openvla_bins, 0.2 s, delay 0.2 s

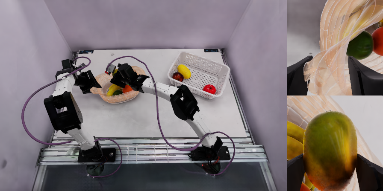R -139 -120 1030, -58 -31 75, 43 -90 -4, 67. L -285 -45 997, 37 3 93, 82 -48 -31, 51. Camera 949, -2 -51 -86

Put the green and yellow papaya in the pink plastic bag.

128 129 129 128 128 128 83 128 128 128 128 128 128 35
